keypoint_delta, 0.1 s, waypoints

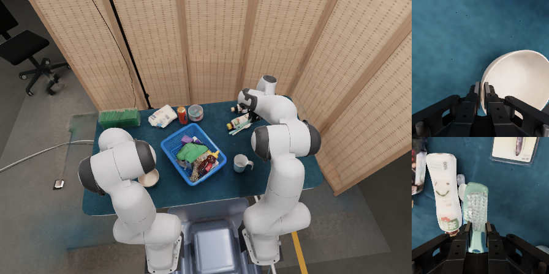R 255 1091 800, -12 99 0, 44 5 -90, 18. L -390 1188 505, 17 97 -19, 73 -26 -64, 6. Camera 1248, -2 85 53, 100 2 0

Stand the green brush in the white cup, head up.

R473456472544502494526500525 L498510502493503505501499498
